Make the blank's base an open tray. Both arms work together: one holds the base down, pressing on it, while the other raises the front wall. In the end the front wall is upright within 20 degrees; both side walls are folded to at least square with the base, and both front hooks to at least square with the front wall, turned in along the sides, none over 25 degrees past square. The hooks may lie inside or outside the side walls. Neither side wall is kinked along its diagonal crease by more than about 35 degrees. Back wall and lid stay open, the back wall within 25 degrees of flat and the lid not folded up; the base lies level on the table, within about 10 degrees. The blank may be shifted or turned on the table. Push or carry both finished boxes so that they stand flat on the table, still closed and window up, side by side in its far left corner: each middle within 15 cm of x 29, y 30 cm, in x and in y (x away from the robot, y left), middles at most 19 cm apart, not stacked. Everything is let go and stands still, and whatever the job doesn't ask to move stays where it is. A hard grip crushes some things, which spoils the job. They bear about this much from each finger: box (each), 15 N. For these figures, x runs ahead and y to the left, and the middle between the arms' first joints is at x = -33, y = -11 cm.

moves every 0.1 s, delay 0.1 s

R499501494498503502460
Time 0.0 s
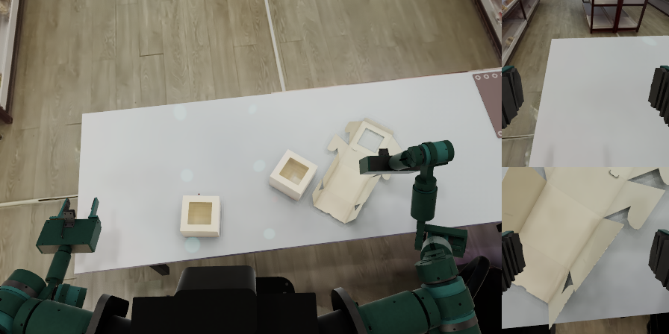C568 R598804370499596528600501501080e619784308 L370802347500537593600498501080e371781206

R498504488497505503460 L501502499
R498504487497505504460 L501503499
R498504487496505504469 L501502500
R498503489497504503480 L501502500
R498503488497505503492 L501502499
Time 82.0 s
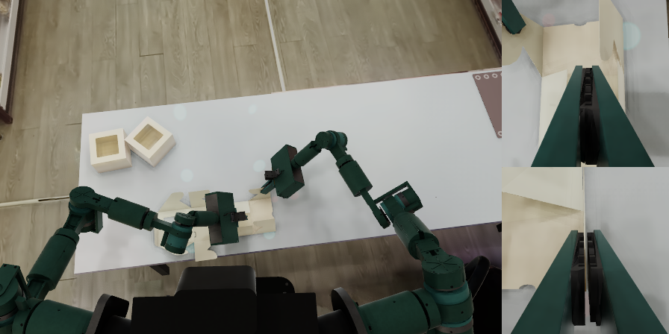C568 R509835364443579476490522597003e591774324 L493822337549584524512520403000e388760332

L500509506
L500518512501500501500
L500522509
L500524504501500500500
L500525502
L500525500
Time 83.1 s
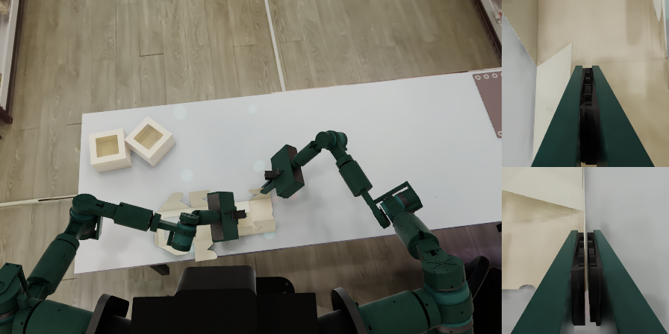C568 R509835364443579476490522597003e591774324 L492837344547584527512525404000e388764329

L499490512506500500500
L498492514506500500500
L499493514505500501500
L499496513503499501500
L499499512502500500500
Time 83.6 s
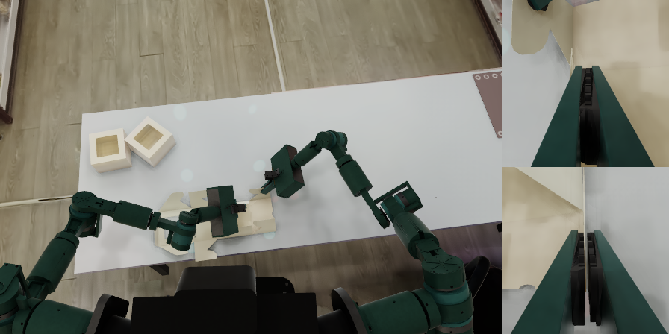C568 R509835364443579476490522597003e591774324 L492832351546581535511534407000e388763330

L499500510
L499500508
L499500504
hold
L496500490496500499500
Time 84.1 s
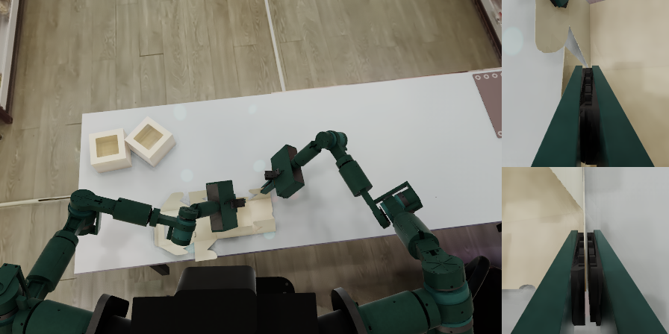C568 R509835364443579476490522597003e591774324 L492832354546581537511536407000e388762331

L491501480492500499500
L485504480491500499500
L482505484491500499500
L479506488490500499500
L477507491490499499500
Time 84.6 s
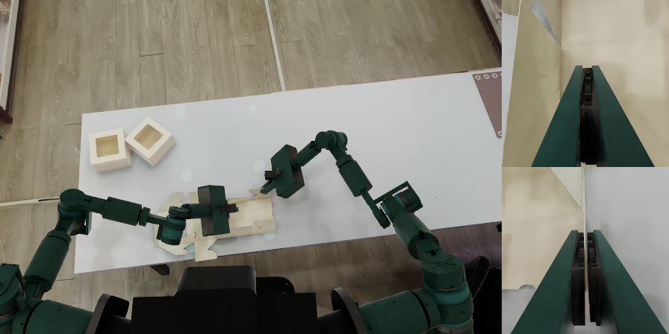C568 R509835364443579476490522597003e591774324 L485834347547584525512522403000e380762331

L487505495495499500500
L490505496496500500500
L487507495494500499500
L486507496494500499500
L493504497497500500500
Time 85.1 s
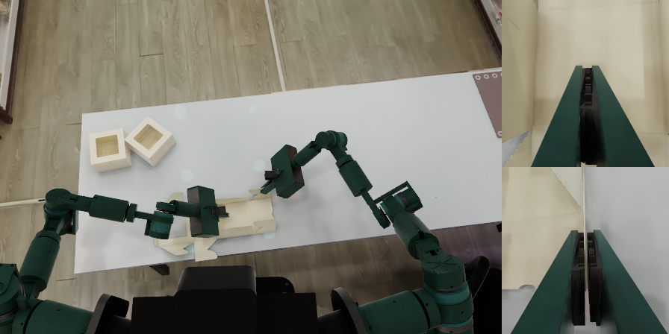C568 R509835364443579476490522597003e591774324 L477837343549586515512510401000e372761331

L496505499498500500500
L496507499497500500500
L496506499497500500500
L497505499497500499500e497504497
L498505500e497504497
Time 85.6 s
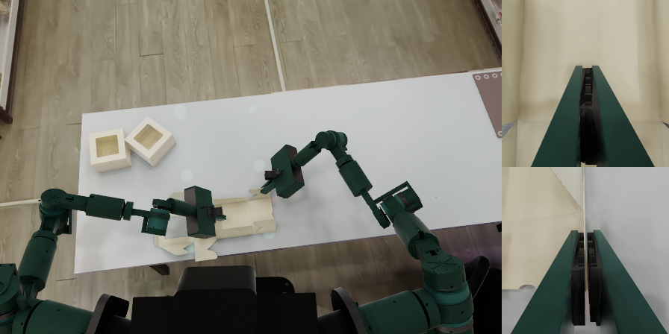C568 R509835364443579476490522597003e591774324 L475840342549586510511504401000e369761331

L497505499498499500500
L498504499
L498504499498500500500
L499503500
hold
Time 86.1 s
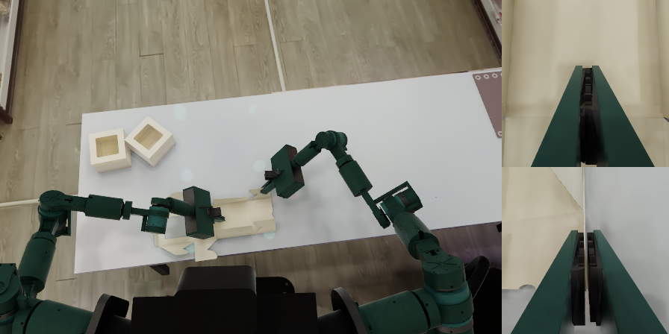C568 R509835364443579476490522597003e591774324 L474842341550586507512501401000e368762330

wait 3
L500501500
L500501500
L499502500
L500502500
L500502500
L500502500
L500503500
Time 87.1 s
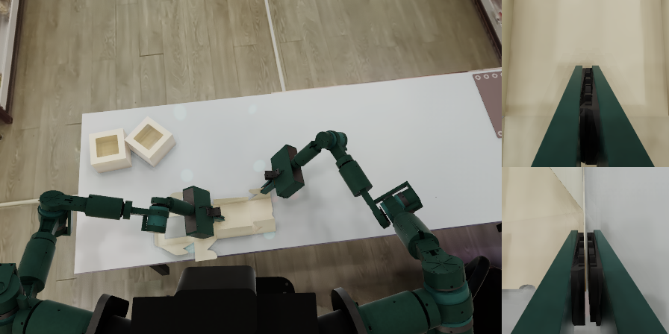C568 R509835364443579476490522597003e591774324 L474843342550586507512501401000e368762330

L500503500
L500502500
L500502500
L500503500
L500502500
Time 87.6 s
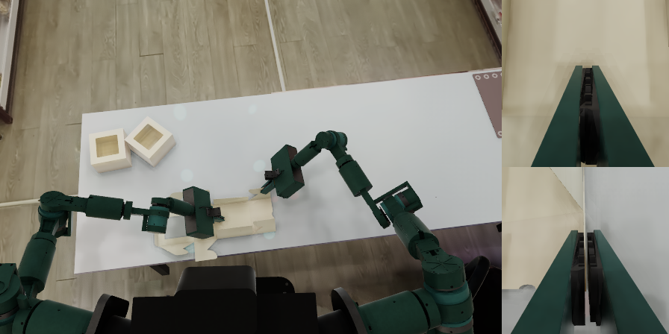C568 R509835364443579476490522597003e591774324 L473844342550586507513500401000e368762330

L500502500
L500503500
L500502499
L500502499
L500503500
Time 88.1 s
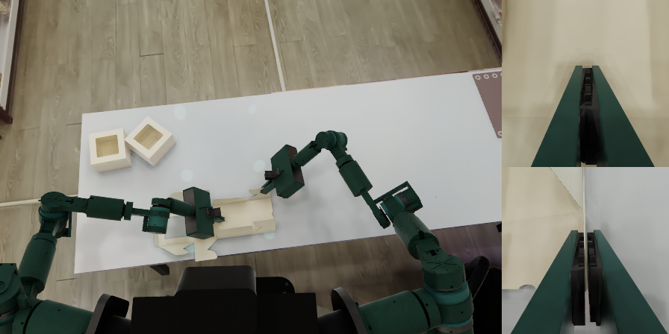C568 R509835364443579476490522597003e591774324 L473845342550586507512501401000e368763330

L500502500
L500500500
hold
L499500500
L499499500
hold
hold
L499501500
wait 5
L500501500
hold
hold
hold
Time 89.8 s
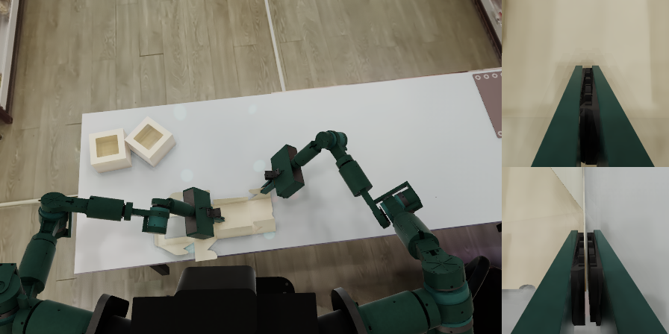C568 R509835364443579476490522597003e591775324 L473845342550586507512501401000e368763329

hold
R500500498506500500500
R501500496512499501500 L500501500
R501500494513499502500
R501501493513500502500 L500501500
R502501494513500501500
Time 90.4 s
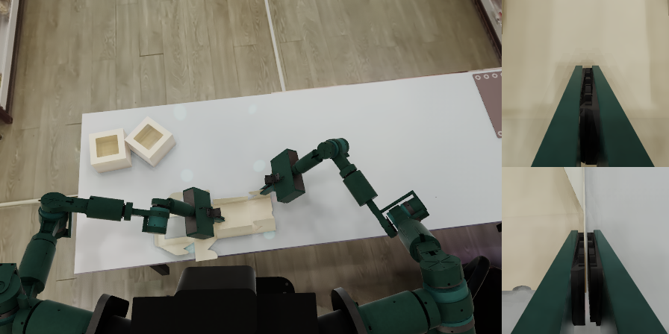C568 R509835363442580487488508599003e596779319 L474845342550586507512501401000e368763329

R502501494513500501500
R502502495513500502500
R501502494513500502500
R502502494513500501500
R502502495513500501500
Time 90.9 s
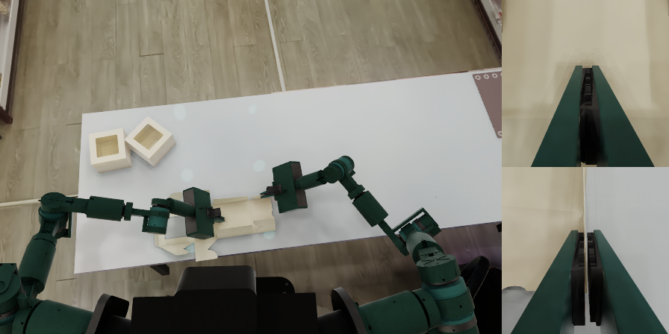C568 R509835360439578509487479597003e605786308 L474845342550586507512501401000e368763329

R498498497509500494500
R495495497505500486500
R492493499504499484500
R490491499504499485500
R491492500504499485500
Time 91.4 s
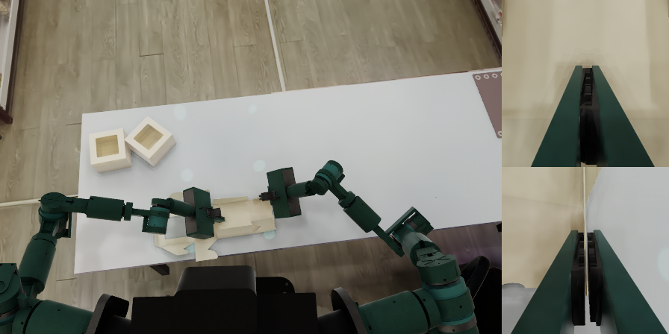C568 R508834358454587520482469593003e600786308 L474845342550586507512501401000e368763329

R491493500503499484500
R490494499503499484500
R490493500503500484500
R489494500502500484500
R488494499502499485500
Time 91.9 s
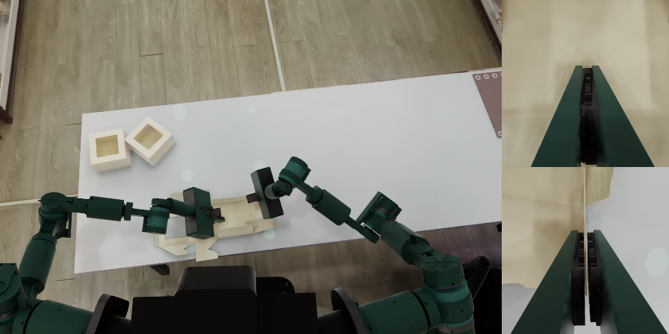C568 R503831358482595525472471592003e580780316 L474845342550586507512501401000e368763329

R493496500502500491520
R497497501501500498520
R500500500500500500512
hold
hold
